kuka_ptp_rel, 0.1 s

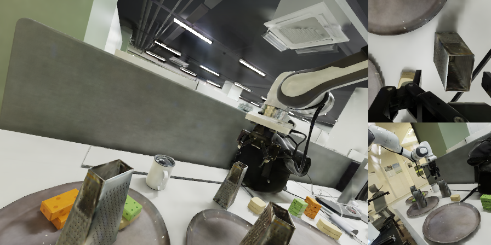R joints -11 31 13 -97 -8 127 66, 679 3 213, 2 -1 -100, 89 47 1, 83. Camera 312 513 346, 88 -45 -16, -37 -86 36

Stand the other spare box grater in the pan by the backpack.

PTP_REL {A1 0.00, A2 0.50, A3 -0.06, A4 0.65, A5 -0.06, A6 -0.15, A7 -0.09}
GRIP(81.4)
